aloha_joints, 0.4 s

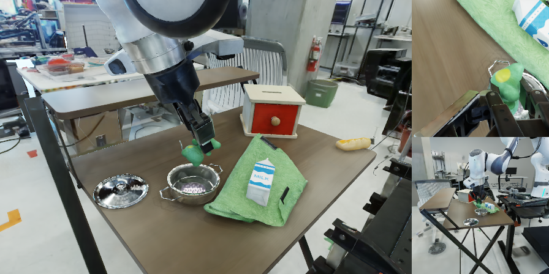R joints 23 44 2 -93 -26 119 -34, 595 181 91, -8 -42 -90, -97 25 -4, 27. Camera 280 442 312, 68 -57 -46, -62 -78 5
[0.393, 0.760, 0.029, -1.625, -0.451, 2.078, -0.591, 0.31]

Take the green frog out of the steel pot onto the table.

[-0.003, 0.688, 0.198, -1.825, -0.156, 2.532, -0.960, 0.00]
